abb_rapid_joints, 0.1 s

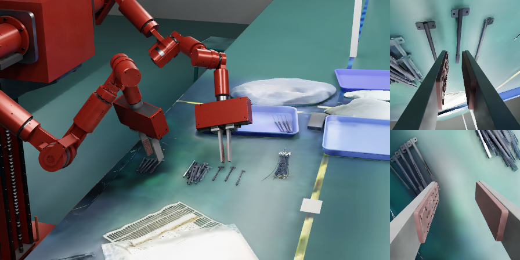R joints 144 -91 -108 -91 35 124 -23, 387 -137 78, 17 30 -94, 87 -49 0, 37. L joints -143 -104 149 -47 -51 54 -132, 570 -35 42, 22 -58 -78, 96 1 27, 13. Camera 970 -1670 831, -27 88 -39, 96 29 0
T_ROB_R: MoveAbsJ [143.9,-90.9,-107.8,-91.0,34.9,123.7,-22.5], vmax, fine, tool0;
T_ROB_R: g_MoveTo 37.1;
T_ROB_L: MoveAbsJ [-143.5,-104.4,148.8,-47.4,-51.1,54.4,-132.1], vmax, fine, tool0;
T_ROB_L: g_MoveTo 13.4;

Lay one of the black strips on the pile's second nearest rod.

T_ROB_R: g_MoveTo 36.8;
T_ROB_L: MoveAbsJ [-142.6,-98.6,152.4,-59.8,-49.1,59.7,-135.3], vmax, fine, tool0;
T_ROB_L: g_MoveTo 37.1;
